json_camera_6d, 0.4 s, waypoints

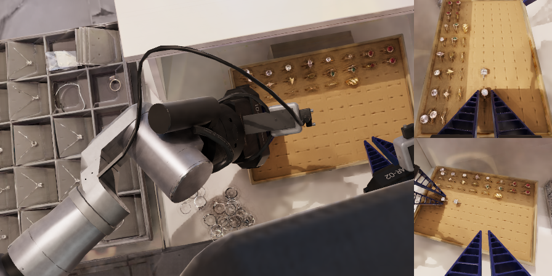R 254 8 792, -33 -59 74, 90 -43 6, 12. L 112 -27 843, 64 -15 75, 19 98 3, 21. Camera 875, 0 -23 -97
{"right": {"position": [0.254, 0.008, 0.792], "rotation": [-0.280, -0.687, -0.670, 0.901, -0.430, 0.064], "gripper": 0.012}, "left": {"position": [0.112, -0.027, 0.843], "rotation": [0.742, -0.119, -0.659, 0.186, 0.982, 0.033], "gripper": 0.021}}

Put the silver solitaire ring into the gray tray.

{"right": {"position": [0.254, 0.008, 0.792], "rotation": [-0.280, -0.687, -0.671, 0.901, -0.430, 0.064], "gripper": 0.011}, "left": {"position": [0.112, -0.027, 0.839], "rotation": [0.744, -0.113, -0.658, 0.185, 0.982, 0.041], "gripper": 0.000}}
